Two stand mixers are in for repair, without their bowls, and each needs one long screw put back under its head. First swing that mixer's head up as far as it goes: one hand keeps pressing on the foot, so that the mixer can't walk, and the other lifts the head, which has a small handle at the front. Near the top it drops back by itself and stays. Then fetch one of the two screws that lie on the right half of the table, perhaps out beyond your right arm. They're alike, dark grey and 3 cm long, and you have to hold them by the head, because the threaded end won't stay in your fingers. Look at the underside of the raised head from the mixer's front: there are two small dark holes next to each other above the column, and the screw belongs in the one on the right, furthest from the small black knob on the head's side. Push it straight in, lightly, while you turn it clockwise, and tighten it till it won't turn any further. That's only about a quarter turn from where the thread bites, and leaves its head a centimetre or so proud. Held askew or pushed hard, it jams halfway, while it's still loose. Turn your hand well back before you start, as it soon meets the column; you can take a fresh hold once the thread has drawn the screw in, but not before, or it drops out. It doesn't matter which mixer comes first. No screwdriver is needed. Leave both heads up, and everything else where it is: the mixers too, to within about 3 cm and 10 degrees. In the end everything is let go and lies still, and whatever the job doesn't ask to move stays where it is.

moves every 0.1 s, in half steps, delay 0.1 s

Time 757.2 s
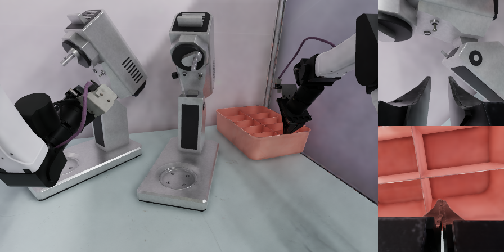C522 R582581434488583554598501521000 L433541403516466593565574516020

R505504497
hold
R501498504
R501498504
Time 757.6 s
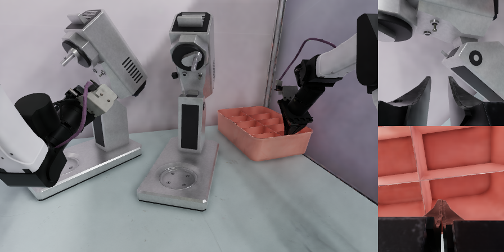C522 R583581432488584553598501521000 L433541403516466593565574516020

R501498504
R501498504
R501498504
R501498504
R501498504
R501498504
R501498504
R499498504
R501498504
R499498504
R499498504
R500494508
R497490510
R497476511
R497462511
R498444508506500502514
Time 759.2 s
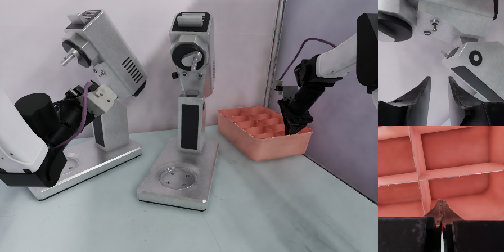C522 R583581432489584552598500520000 L433541403516466593565574516020

R497430503508498502506
R498418491509498505511
R499398483513498504500
R500382473517498505519
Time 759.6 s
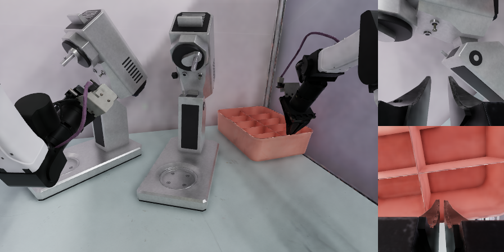C522 R584577430490585551598500519008 L433541403516466593565574516020

R497380461519496506514
R494400442517496507521
R492424429512494508512
R490450436508492507513
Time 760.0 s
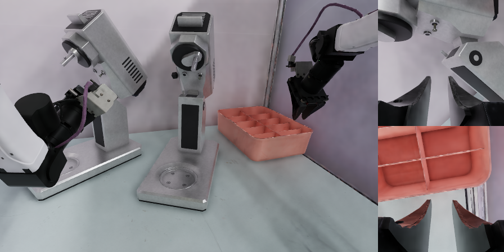C522 R586560424491580559599498517031 L433541403516466593565574516020

R487460454508492507505
R485476479507492506500
R483488493504492507500
R485496502502492507500
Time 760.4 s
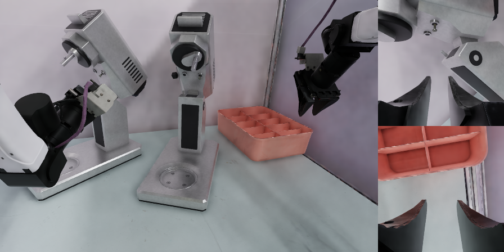C522 R587554416491578561599498517039 L433541403516466593565574516020

R484498504502492507500
R484498504503492505500
R484498504503492505500
R486498504501494504500
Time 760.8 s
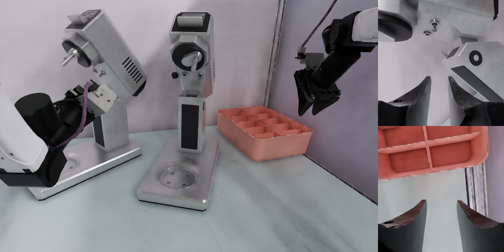C522 R586554416490578561598499518039 L433541403516466593565574516020

R490496505501494502500
R493496504
R496496505
R499496504
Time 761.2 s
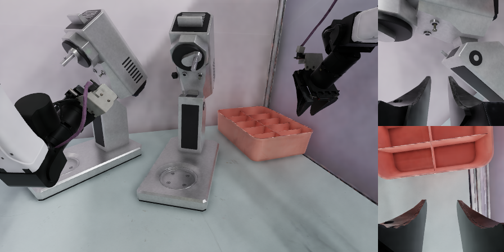C522 R585554416487578561598501520039 L433541403516466593565574516020

R499496504
R499498504
R499496504
R501496504
R501496504
R501498502
hold
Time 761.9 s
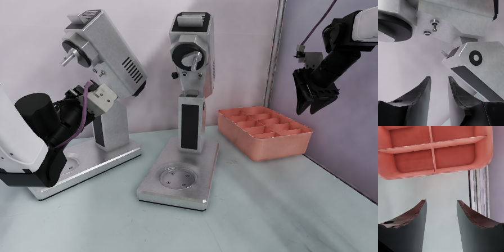C522 R585553417487577562598500521039 L433541403516466593565574516020

R502506499
R502504501
R502504501
R502504501
R502504501
R502504501
hold
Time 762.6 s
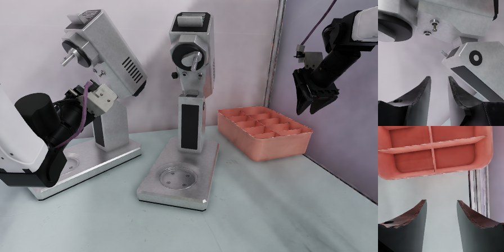C522 R585554417487578562598501521039 L433541403516466593565574516020

hold
hold
hold
hold
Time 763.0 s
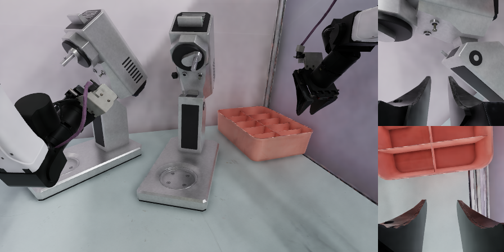C522 R585554417487578562598501521039 L433541403516466593565574516020

hold
hold
hold
hold
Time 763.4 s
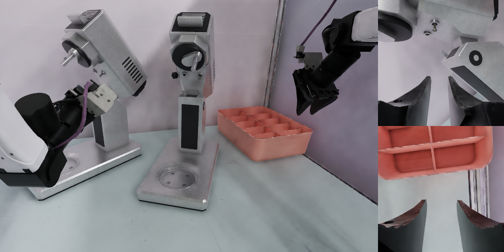C522 R585554417487578562598500520039 L433541403516466593565574516020

hold
hold
hold
hold
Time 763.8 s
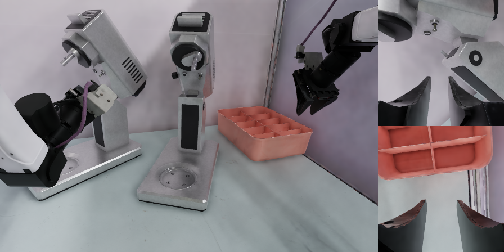C522 R585554417487578562598500520039 L433541403516466593565574516020

done
